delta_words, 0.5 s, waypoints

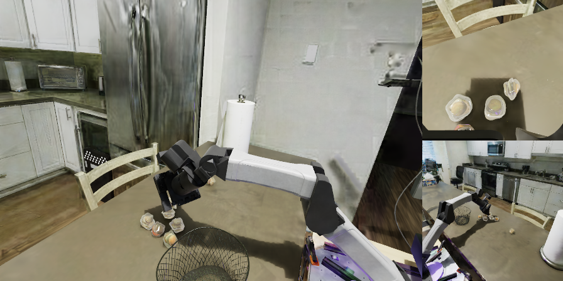R -82 426 555, -46 67 58, 79 0 62, 63. Camera 499, 2 35 94, 100 -7 0

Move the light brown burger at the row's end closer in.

R right 3 up 5 away 4 tipaway 1 cw 1 open 1
